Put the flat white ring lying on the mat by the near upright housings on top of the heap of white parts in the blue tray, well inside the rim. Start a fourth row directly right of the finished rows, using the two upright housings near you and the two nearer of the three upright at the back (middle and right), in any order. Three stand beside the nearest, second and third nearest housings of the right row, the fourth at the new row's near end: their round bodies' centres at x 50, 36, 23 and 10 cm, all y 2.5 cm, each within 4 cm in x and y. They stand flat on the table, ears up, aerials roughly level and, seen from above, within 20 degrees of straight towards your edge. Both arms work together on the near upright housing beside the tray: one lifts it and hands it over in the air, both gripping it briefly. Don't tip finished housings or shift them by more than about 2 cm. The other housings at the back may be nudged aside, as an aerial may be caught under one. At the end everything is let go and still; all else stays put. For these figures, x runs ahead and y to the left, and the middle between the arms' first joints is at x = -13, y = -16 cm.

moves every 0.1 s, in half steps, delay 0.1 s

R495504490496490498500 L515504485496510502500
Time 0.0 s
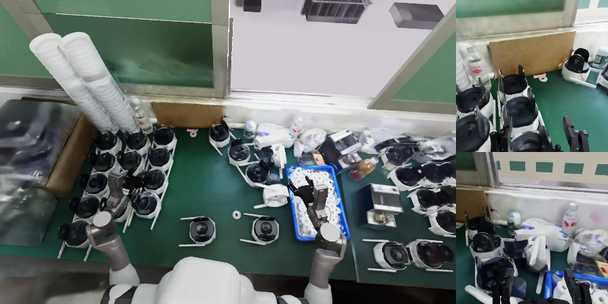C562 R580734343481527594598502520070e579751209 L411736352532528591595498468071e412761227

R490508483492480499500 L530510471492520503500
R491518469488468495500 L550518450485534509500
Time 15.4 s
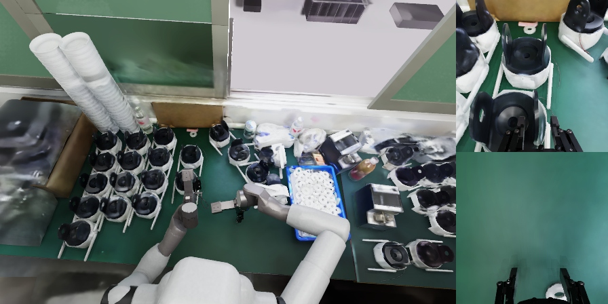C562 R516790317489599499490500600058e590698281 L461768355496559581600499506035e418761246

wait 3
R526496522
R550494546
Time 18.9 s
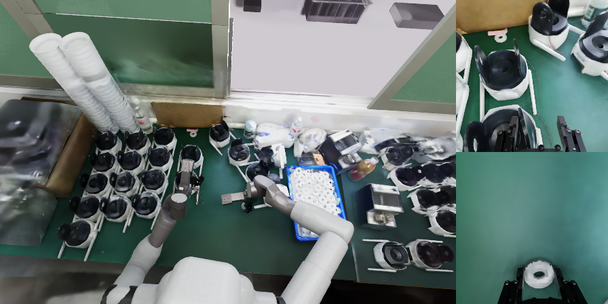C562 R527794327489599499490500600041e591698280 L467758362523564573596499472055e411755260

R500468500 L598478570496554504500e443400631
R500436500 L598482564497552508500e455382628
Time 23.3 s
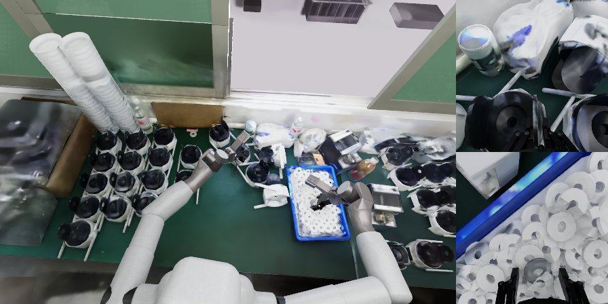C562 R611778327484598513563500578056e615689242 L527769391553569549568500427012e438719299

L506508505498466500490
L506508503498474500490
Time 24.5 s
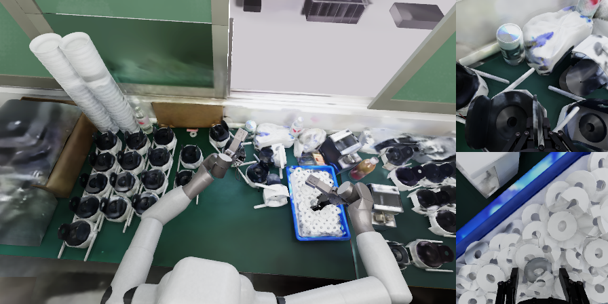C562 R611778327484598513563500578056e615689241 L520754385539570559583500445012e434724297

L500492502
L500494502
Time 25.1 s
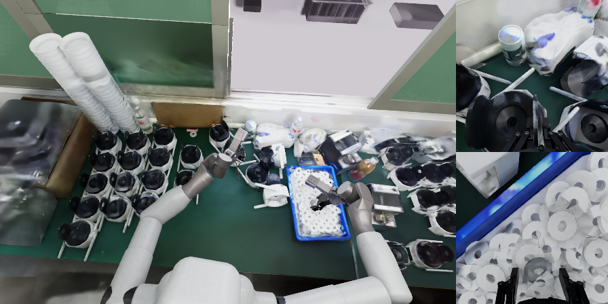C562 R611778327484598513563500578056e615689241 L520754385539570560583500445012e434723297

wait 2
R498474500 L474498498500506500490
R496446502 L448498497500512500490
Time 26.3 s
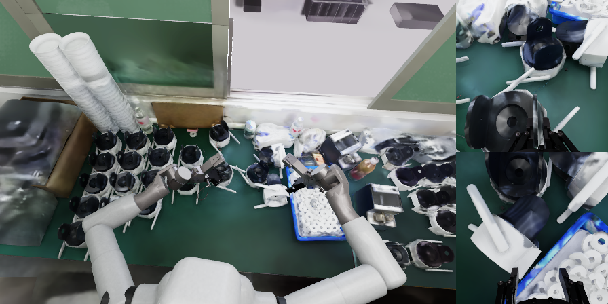C562 R573757345481596522575499566056e610686254 L498756347568569525535500406012e386713287

R362472548500508504500 L481558421498520502490
R364472550500508502500 L483572447
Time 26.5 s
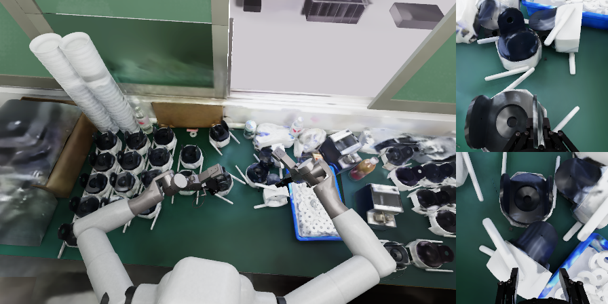C562 R559754349481595523578500562056e606687262 L497760339569570519526501404012e382713283

R378494551502508500500 L488564473e492532475
R390510554502510498500 L495548488e501530484
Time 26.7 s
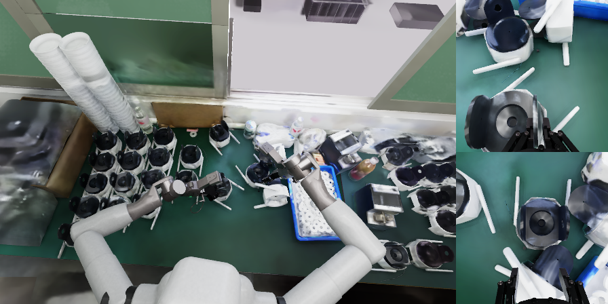C562 R547752355481595525581500559056e600685270 L495767335568570519526501403012e381715281

R429532532 L504522500498490498490
R469544515 L508508501500480498490
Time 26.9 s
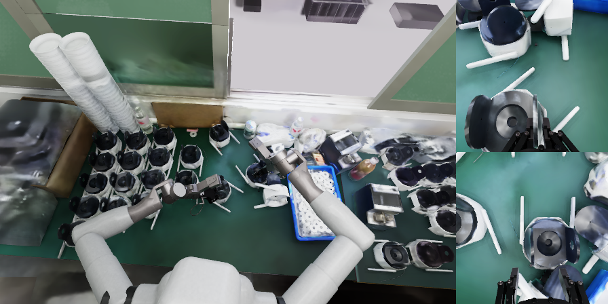C562 R539755359482595525582500558056e596685276 L496769336569570520529500404012e381718280

R494530505e489482509 L508508499500472500490
R496512498e492468505 L510508501498468502490
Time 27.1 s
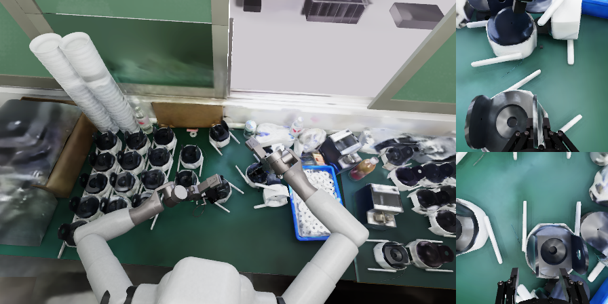C562 R538759359481595524582502557056e594685277 L497769336567569528538500408012e382721279

R502496502 L510508501498468502490
R498496502 L510506501500468500490
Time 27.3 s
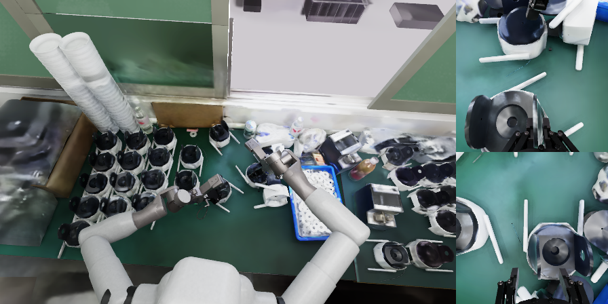C562 R538759359482595525582501557056e594683277 L498769337564570533546500411012e384725278

L508508499498474500490
Re492466503 L506508497498482500490
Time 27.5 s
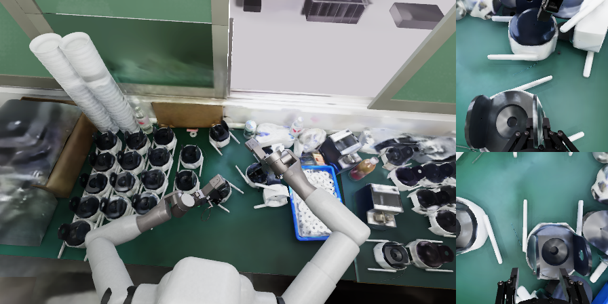C562 R538759359482595525582501557056e593682278 L499769337559569542558500418012e387730277

Re490458503 L502482496498494500490
R506496501 L499458494498502500490e495478516
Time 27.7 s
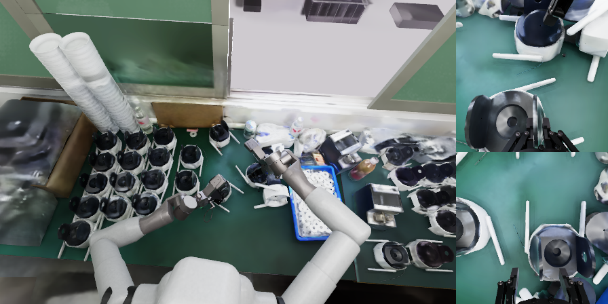C562 R538759359482595525582500557056e593680278 L499769336557570542560499420012e388732277

L483424491502514500490e469444519
L467408485504524502490
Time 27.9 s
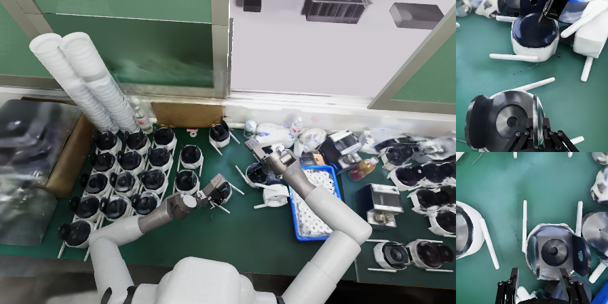C562 R538758360482595525582500558056e592678278 L499762335560570539556498417012e386727278

Re488466501 L433438466502538502490
Re486460501 L409472450504546500490
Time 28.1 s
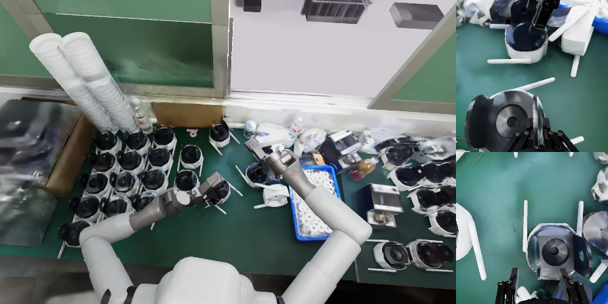C562 R537759359481595524582502557056e592677278 L495754331565569531545499410012e379719276

R506496503 L384498434502550504490e396400411
L377502424500552504490e415412405
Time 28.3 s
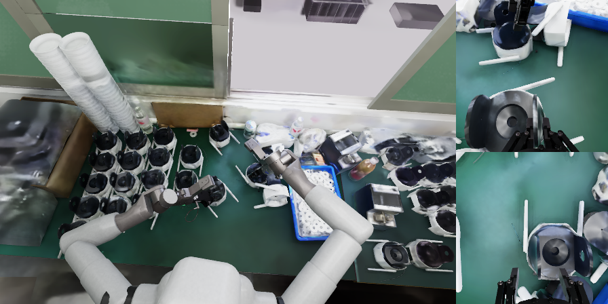C562 R538759359482595525582500558056e591675278 L485753324570569520527500404012e370710269

L375500428500552504490
Re488472501 L378502438500548504490
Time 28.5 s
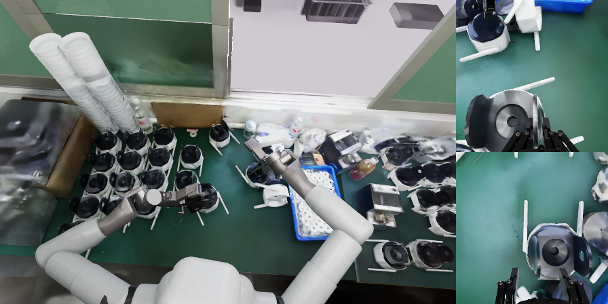C562 R538759359482595525582500558056e591674278 L472753315572569504506500400012e363703260

Re486470501 L383500466500548502490
R506498501 L384500484498548502490
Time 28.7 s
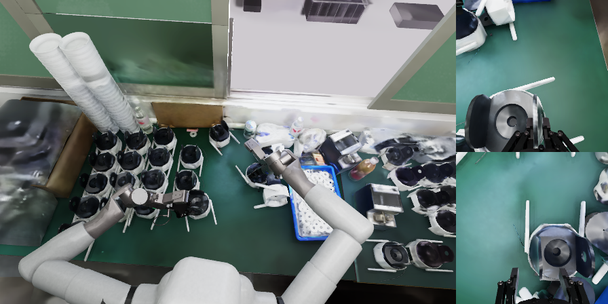C562 R538759359482595525582500558056e590672278 L461753309571570490486500401012e360699255

R500498500 L392518507500540502490
L405534516500536500490
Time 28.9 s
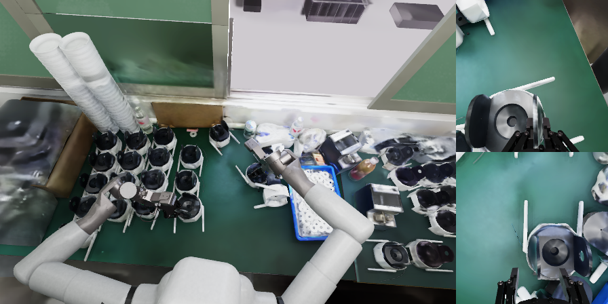C562 R538759359482595525582500558056e590671278 L452753309569570481474500404012e360699255

L443560511498520500490
Re490482501 L477576508
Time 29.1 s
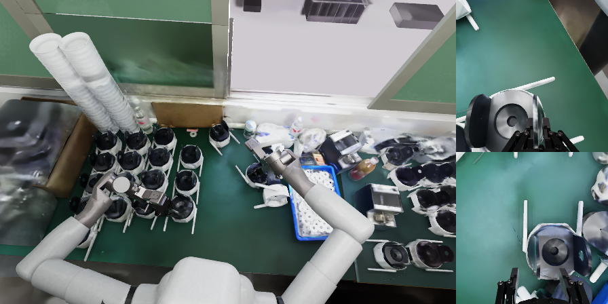C562 R538759359482595525582500557056e589670278 L443759311566570473462501408012e361700257

Re490482501 L494564497
L497546494
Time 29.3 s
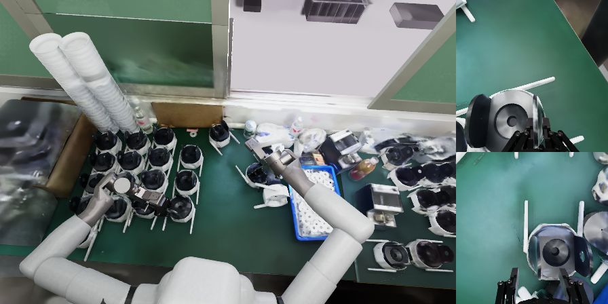C562 R538759359482595525582500557056e589669278 L442766311566570473462500408012e361701258

L500522498500498500525
L500510498498498500525
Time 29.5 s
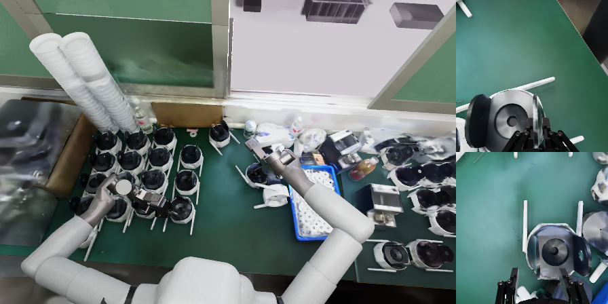C562 R538759359482595525582500557056e589669278 L442768311566570473462500408014e362702258

L500504498498500500520
L498504500498500500505
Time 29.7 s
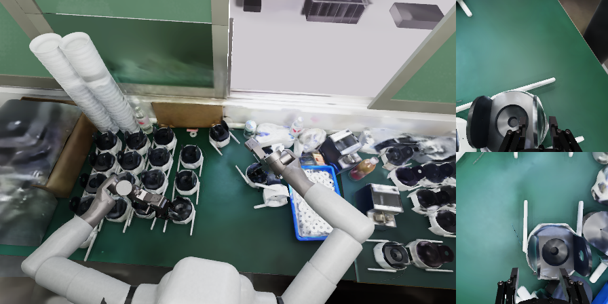C562 R538759359482595525582501557056e589669278 L442768310566570473462500408035e362702258

L498504500
hold
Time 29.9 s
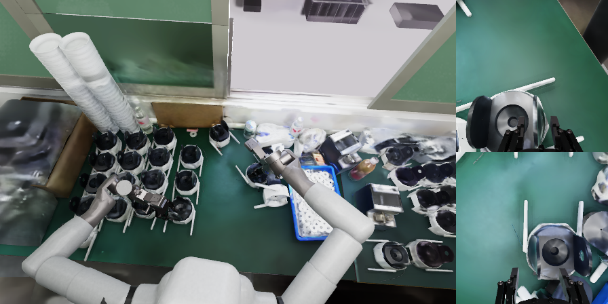C562 R538759359482595525582501557056e589669278 L442768311566570473462500407036e362702258

hold
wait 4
R498518502500494500491 L490470505500492500514
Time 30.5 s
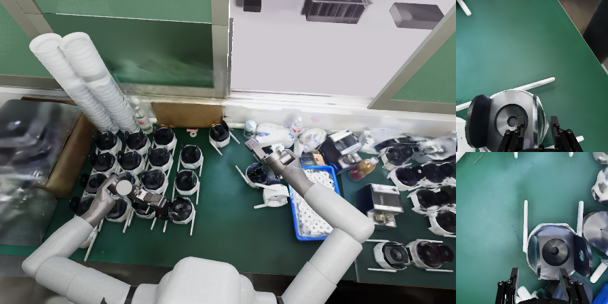C562 R538759359482595525582501557056e588669278 L442769311566570473462500407036e361702257

R494534503500490500491 L479442512500484500514
R496546502500494498487 L451412538502468496515
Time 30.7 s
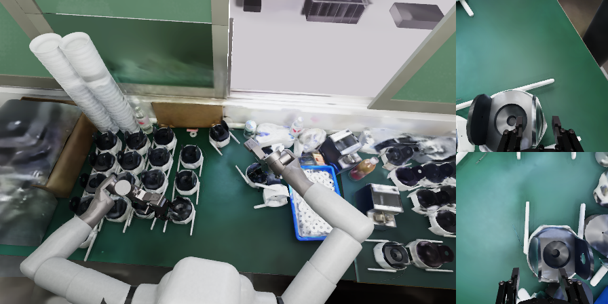C562 R537761360481595525579500561049e588669279 L440764311568569475467498405047e360700255

R496544504500498498492 L431396560501454492509
R496538504500498498492 L416396574501450490505
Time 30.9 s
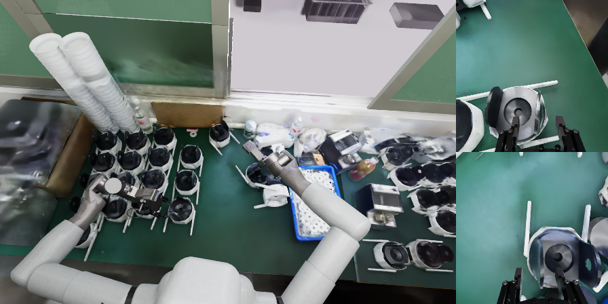C562 R536765360481595525579500562042e587671280 L434753316573567486482498402054e358696250

R499532506498500500495 L416402576503450490500
R500518504498500500460 L437430556503462494500
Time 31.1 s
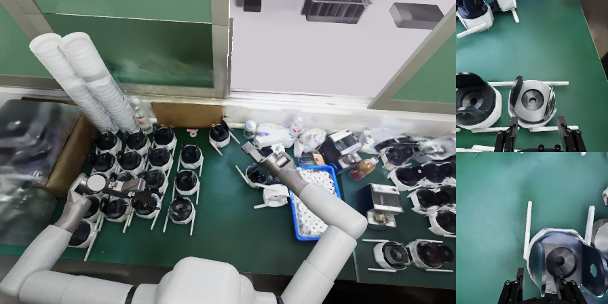C562 R535768361480595524578500562038e586672281 L426744324577564499500499400055e357693245

R504508502500500498462e504514502 L457452538504476496500
R502504500500500500476e506512499 L481476518502488498500
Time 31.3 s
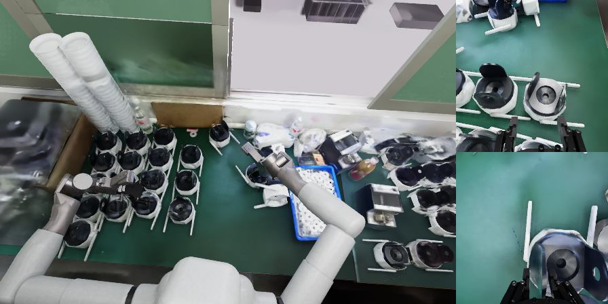C562 R536769361481595524578500562013e586673282 L422739327578562506509499400055e357692242

R500502500500502500489 L491490509
R500502500500502500488 L498496502
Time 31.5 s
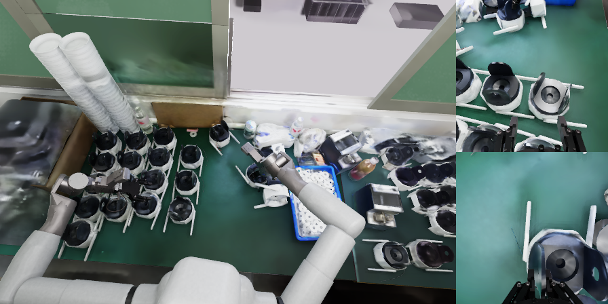C562 R536769361481595524579500562013e586674282 L421738328578562508511500401055e357691241

R500502498500500500488
R489502507
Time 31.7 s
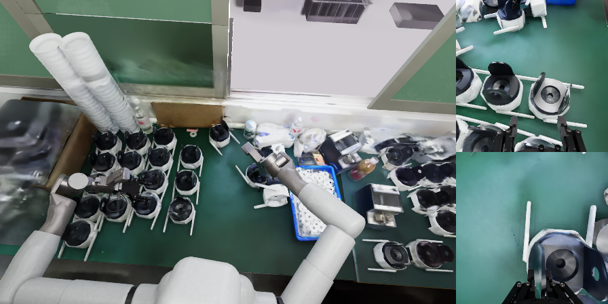C562 R536769361481595524579500562013e586674282 L421738328578562509511500401055e357691241

R475502514
R460502520
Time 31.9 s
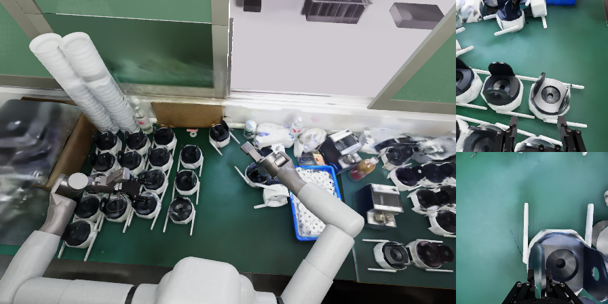C562 R535769362481595525579500562013e585674283 L421738328578562509511500401055e357691241

R451502518
R436490508498498500490
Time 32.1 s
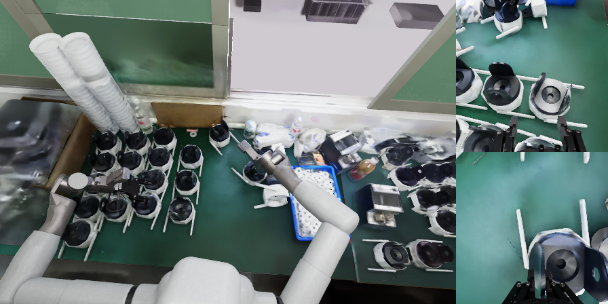C562 R529769365481595525579499562013e581675285 L421738328578562509511500401055e357691241

R427478496498496500490
R423448489502488500490
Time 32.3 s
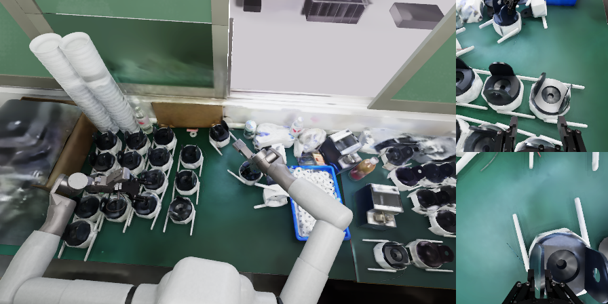C562 R522768364481595523578501563013e578674287 L421737328578562509511500401055e357691241

R426420484502484500490
R445424489502488502490
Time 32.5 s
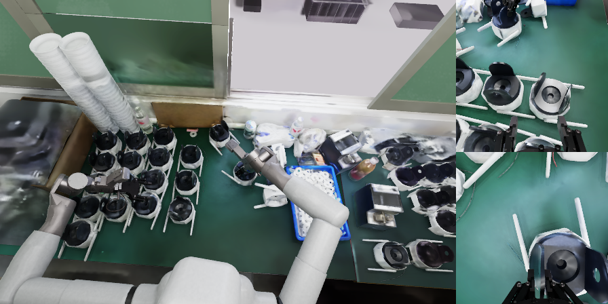C562 R515761362480596521574501567013e575672288 L421737328578562509511500401055e357691241

R463442495504492502490
R488470499
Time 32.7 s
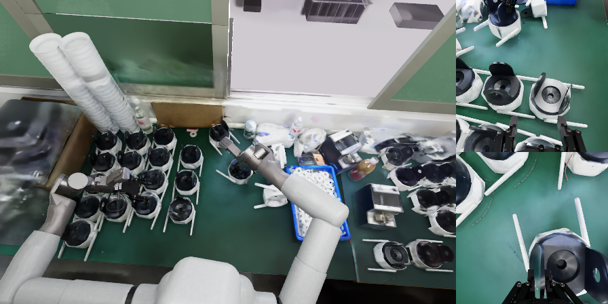C562 R512756361479595522573500569013e574669288 L421737328578562509511500401055e357691241

R492484501e494486499
R498494502
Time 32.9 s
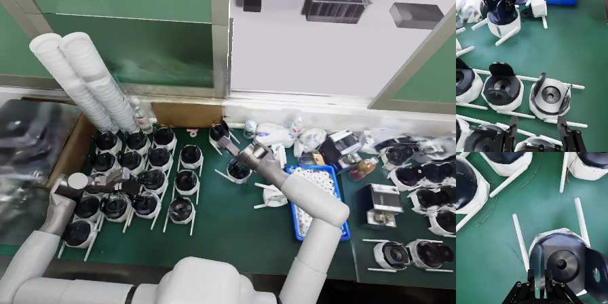C562 R511754361478595522572501569013e574668287 L421737328578562509511500401055e357691241

R500496502
R500496502
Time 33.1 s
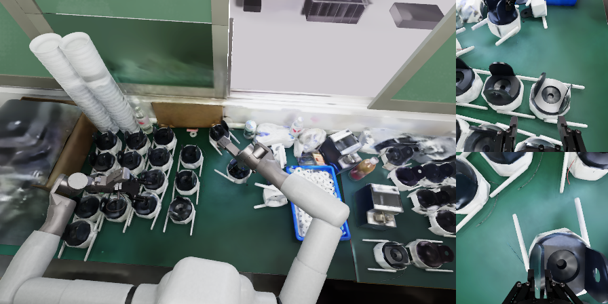C562 R511754361479595522572500569013e573667287 L421737328578562509511500401055e357691241

R500494502
R500496504
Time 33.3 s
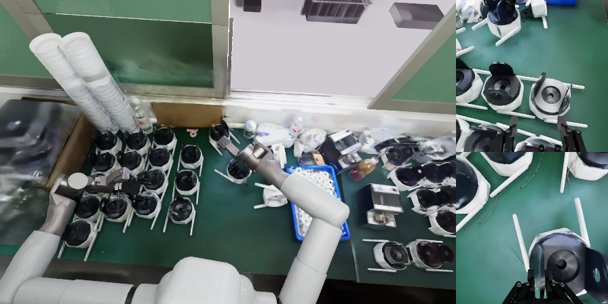C562 R511754361479595522572500570013e573667287 L421737328578562509511500401055e357691241

hold
hold
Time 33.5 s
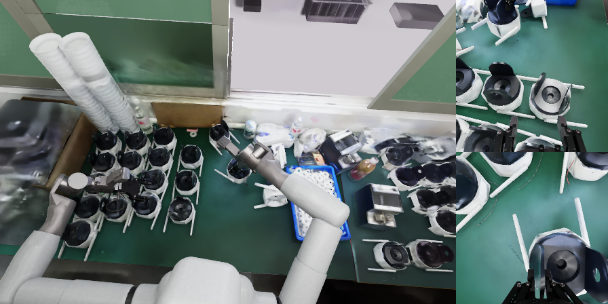C562 R511754361479595522572500569013e574667287 L421737328578562509511500401055e357691241

hold
R486496477500492500490
R470494454500484500490
R461494423500466500490
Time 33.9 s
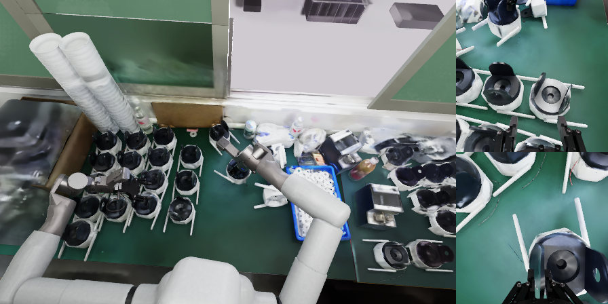C562 R508754357478595521568500573013e574666286 L421737328578562509511500401055e357691241

R464496409500450500490
R467498400498444500490
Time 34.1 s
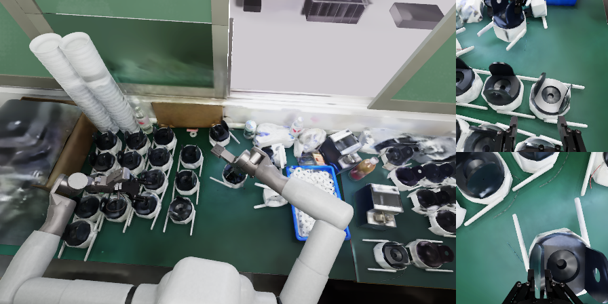C562 R505753350475595518558500581013e576665285 L421737328578562509511500401055e357691241

R471500402500446500490
R475496400500446500490
